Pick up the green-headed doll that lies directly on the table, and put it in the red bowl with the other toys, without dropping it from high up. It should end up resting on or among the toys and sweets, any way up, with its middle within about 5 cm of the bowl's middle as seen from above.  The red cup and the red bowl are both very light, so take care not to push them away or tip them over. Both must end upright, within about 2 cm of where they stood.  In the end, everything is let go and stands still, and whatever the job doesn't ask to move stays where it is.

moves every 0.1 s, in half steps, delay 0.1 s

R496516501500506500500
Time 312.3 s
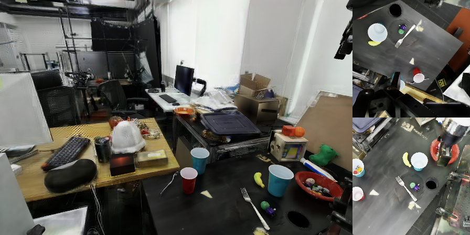C521 R608505370479598496440484422089e686440270

R493532503499512498500
R488560507497522499500
R484580509497530497500
R482594509497538497500
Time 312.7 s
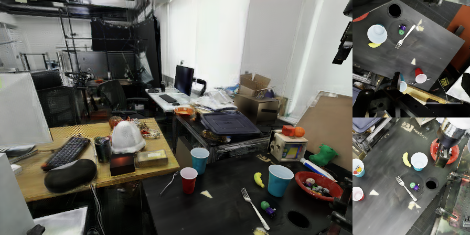C521 R607513370479598497432484428089e685439271

R480598510496544495500
R484578509497538497500
R484576509497542497500
R485578510497546497500
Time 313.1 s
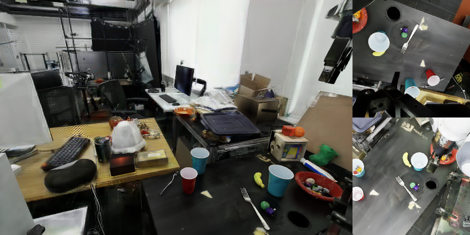C521 R605525371481598499421484441089e681437272

R488558509497536497500
R488564509497538497500
R485570510495544498500
R483580511495550498500
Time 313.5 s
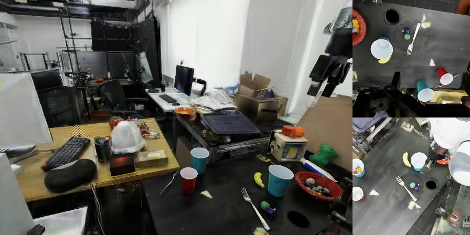C521 R603535372483598501411485458089e675434275

R485588510494554496500
R485590510494554496500
R485590510493556494500
R485588510493556494500
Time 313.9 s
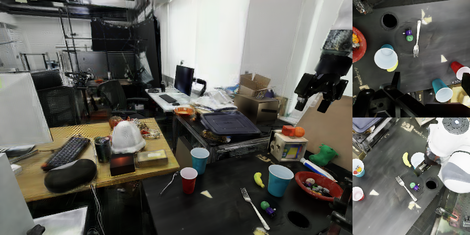C521 R601549373486599504402486486089e667430282

R486588512494556496500
R486588512494556496500
R486588512492556497500
R485588510492556497500
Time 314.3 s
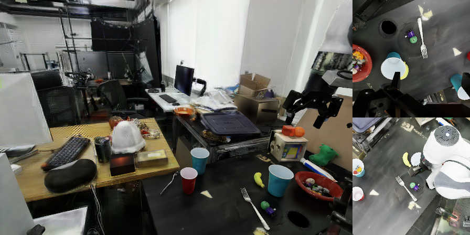C521 R599560374488599505401488510089e658427291

R485590510492556497500
R483592511492556497500
R483592511492556497500
R482594514491554495500
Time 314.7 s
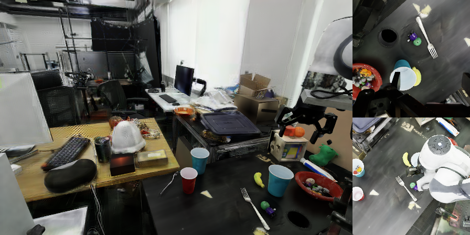C521 R598574374492600505409491540089e648427306

R481594516493554494500
R479598517493554494500
R476602516492554497500
R476606516493554499500
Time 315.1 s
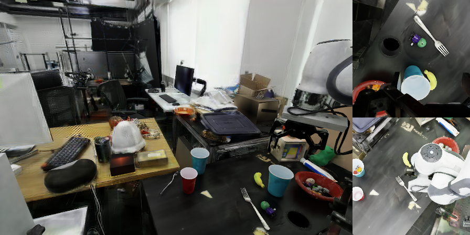C521 R596585375496600505421494561089e640429320

R479610517493554499500
R484586515495540498500
R484586513494536496500
R484588513496536495500
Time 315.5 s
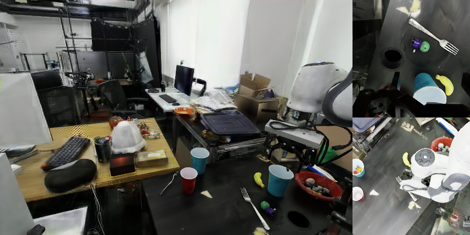C521 R595598375497600502437497577089e632436335

R484580515497532497500
R486590514497530497500
R488596513499530496500
R491588514499528496500
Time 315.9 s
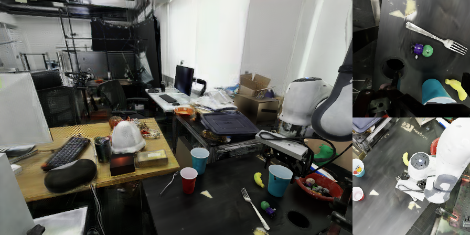C521 R593609376499600500449499586089e624444343

R490584513499518498500
R490576513499512498500
R493568514502508499500
R493558514
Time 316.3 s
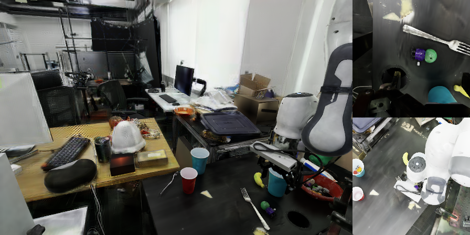C521 R593620376500600499455501589089e616452350

R494548511
R493540509
R496530510
R496526510
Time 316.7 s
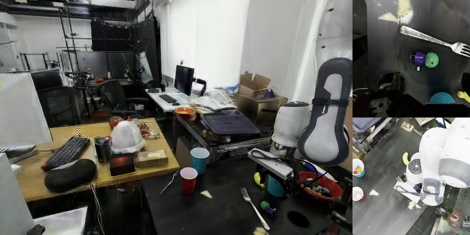C521 R592626376500600499456500590089e613459354

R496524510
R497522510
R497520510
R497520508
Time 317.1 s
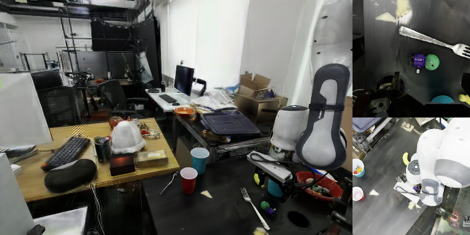C521 R592629376499600499456500590089e611461355

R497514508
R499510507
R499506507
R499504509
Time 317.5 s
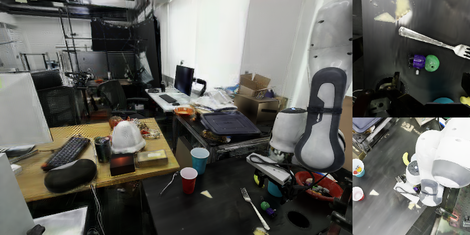C521 R592630376499600499456500590089e611462355

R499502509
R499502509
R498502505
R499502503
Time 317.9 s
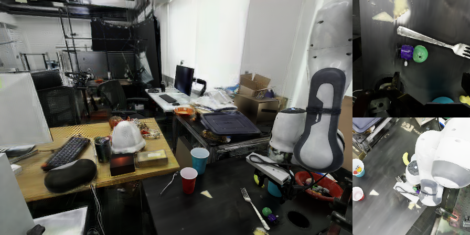C521 R592630377500600500457500590089e610463355

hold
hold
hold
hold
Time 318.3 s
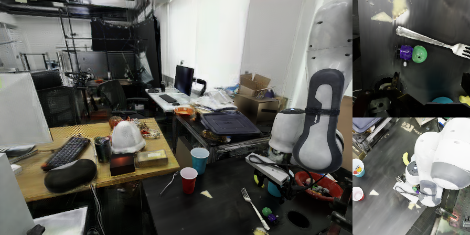C521 R592631377500600500457500590089e608464355

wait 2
R497502488500502500500
R495506476500506500500
R493520462500512500500
R494530448498518501500
R496548452498518501500
R497558465498514501500
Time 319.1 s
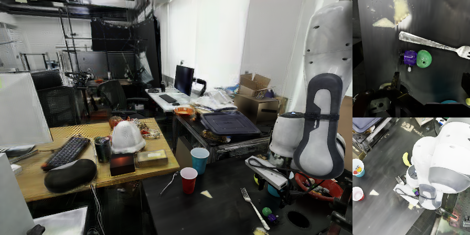C521 R591634373500600501463499593089e606467355

R498550479498510501500
R494548491498506501500
R492544497
R490536497
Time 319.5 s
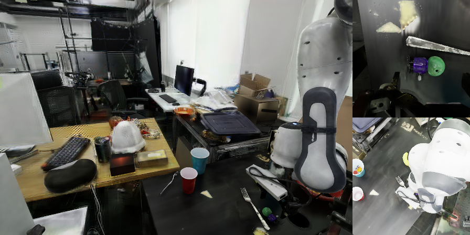C521 R592642371501600500467500594089e602474356

R490532496
R490528496
R489526494
R489518494
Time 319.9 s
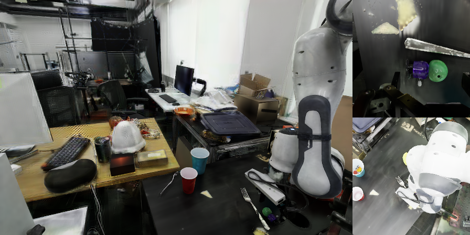C521 R592645371501600500467500594089e601477358

R491518493
R491518495
R491514495
R491512495
